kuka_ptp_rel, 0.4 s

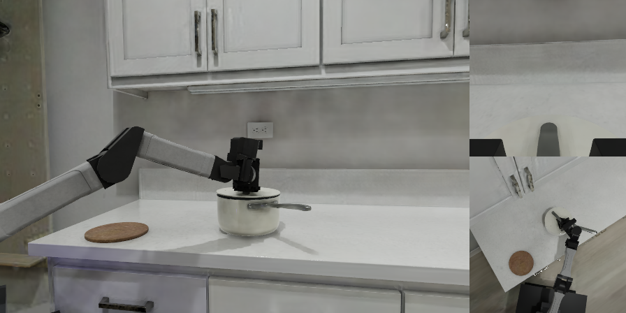R joints -6 154 135 8 -52 -6, 689 57 129, 68 72 -12, 72 -69 -5, 19. Camera 87 -686 283, 60 80 -5, 80 -60 -1

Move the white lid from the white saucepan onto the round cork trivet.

PTP_REL {A1 -0.02, A2 -0.48, A3 -0.48, A4 0.02, A5 0.21, A6 0.09}
GRIP(0.0)
